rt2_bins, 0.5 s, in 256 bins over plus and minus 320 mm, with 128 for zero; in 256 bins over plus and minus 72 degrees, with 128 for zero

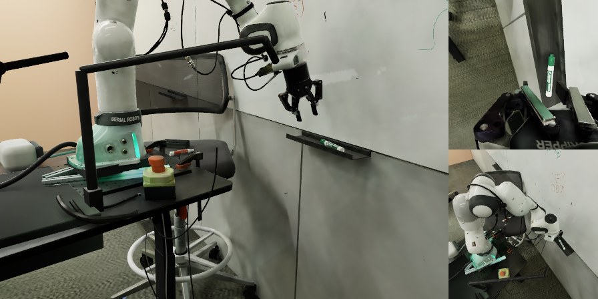R 480 -317 165, 29 -13 -95, 87 -39 32, 52. Camera -445 -1053 385, 60 75 -28, 78 -63 0

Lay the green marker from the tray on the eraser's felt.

0 131 124 126 128 128 128 105
